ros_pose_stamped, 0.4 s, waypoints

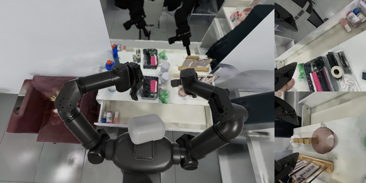R 432 -395 114, -1 -50 -87, 100 0 -1, 86. L 339 16 209, -27 -25 -93, 86 -50 -11, 92. Camera 58 32 1018, 36 2 -93, 6 -100 0
right_pose: {position: {x: 0.4318, y: -0.3954, z: 0.1137}, orientation: {x: 0.682, y: 0.684, z: -0.186, w: 0.180}}
right_gripper: {position: 0.0859}
left_pose: {position: {x: 0.3388, y: 0.0158, z: 0.2094}, orientation: {x: 0.848, y: 0.496, z: -0.181, w: 0.039}}
left_gripper: {position: 0.0924}

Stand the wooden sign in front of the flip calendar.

right_pose: {position: {x: 0.4041, y: -0.3974, z: 0.1911}, orientation: {x: 0.683, y: 0.683, z: -0.182, w: 0.185}}
right_gripper: {position: 0.0920}
left_pose: {position: {x: 0.3389, y: 0.0158, z: 0.2095}, orientation: {x: 0.848, y: 0.497, z: -0.180, w: 0.039}}
